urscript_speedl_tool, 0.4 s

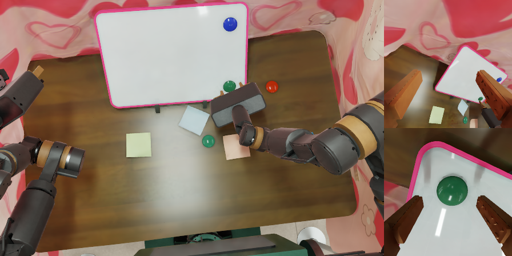R 118 1051 300, -2 79 61, -90 24 -35, 52. L -351 760 244, 11 65 75, 82 -49 30, 53. Camera 1132, 0 98 17, 100 0 0

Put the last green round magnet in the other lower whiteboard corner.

speedl(in_tool([-0.003, -0.003, -0.043, 0.00, 0.00, 0.00]), a=5) # right
rq_move(70) # right
speedl(in_tool([0.000, 0.000, 0.000, 0.00, 0.00, 0.00]), a=5) # left
rq_move(71) # left
